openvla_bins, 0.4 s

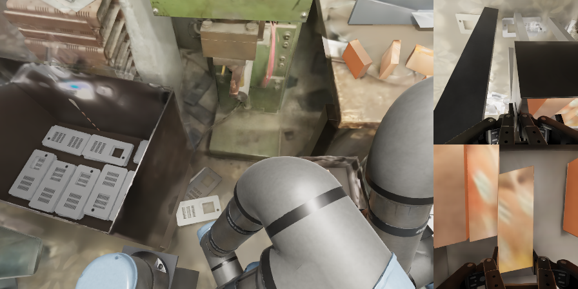R 423 289 827, 2 45 89, 3 -89 45, 46. L 306 401 740, 70 34 63, 1 -88 47, 6. Camera 762, -7 -46 -88

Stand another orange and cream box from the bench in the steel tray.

142 128 127 129 130 131 182 128 128 128 128 128 128 0
